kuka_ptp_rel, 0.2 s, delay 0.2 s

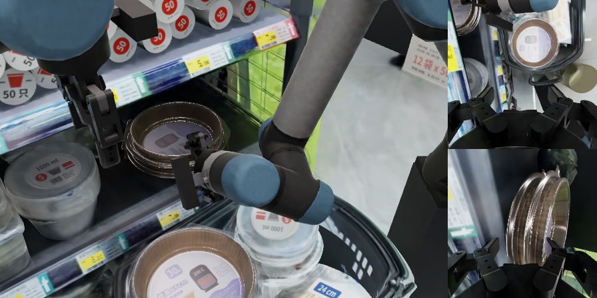R joints -176 -50 123 -191 -142 -35, 351 -42 41, 82 -18 -54, 53 -11 84, 69. L joints -203 -116 115 -89 -91 17, 196 199 317, -1 -1 -100, -100 8 1, 85. Camera -233 337 649, 61 -48 -63, -61 -79 0

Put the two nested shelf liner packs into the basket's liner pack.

R: PTP_REL {A1 0.01, A2 -0.10, A3 0.04, A4 -0.03, A5 0.04, A6 -0.01}
R: GRIP(2.5)
